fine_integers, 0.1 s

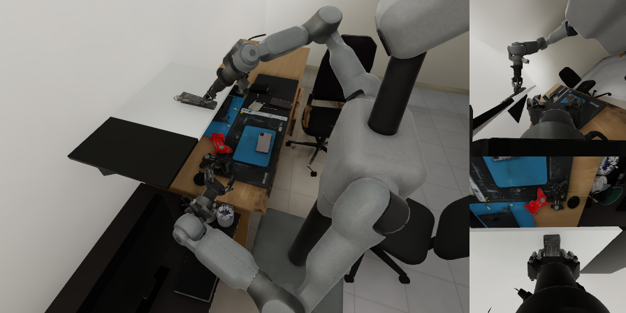R 639 -177 366, 65 0 -76, 0 100 -1, 48. L 441 54 256, -10 -100 1, -76 7 -65, 89. Camera 229 561 963, 22 -61 -76, -94 -33 0
63911,-17711,36649,-94,24400,-77,4829,44111,5404,25618,6916,-17069,16451,8875

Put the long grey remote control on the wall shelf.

63915,-17721,36643,-89,24404,-81,7194,44111,5403,25609,6922,-17074,16440,8933
